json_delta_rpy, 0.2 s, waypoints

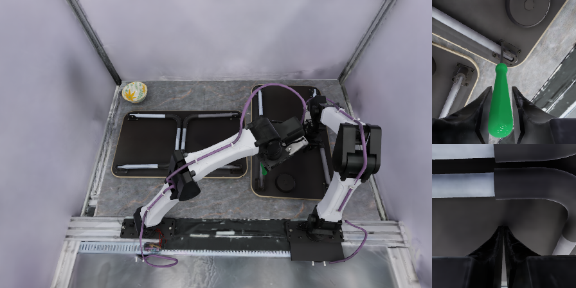R 338 -328 23, 8 1 -100, -7 -100 -1, 0. L 199 -132 169, 13 -31 -94, -89 -46 3, 22. Camera -134 17 944, 47 4 -88, 2 -100 -3

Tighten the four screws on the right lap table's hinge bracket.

{"right": {"position": {"x": -1.6, "y": 0.5, "z": -18.0}, "rotation": {"roll": -0.1, "pitch": 0.7, "yaw": 0.1}}, "left": {"position": {"x": 0.6, "y": -1.0, "z": -5.7}, "rotation": {"roll": 1.7, "pitch": -2.2, "yaw": -16.5}, "grip": 0.00}}
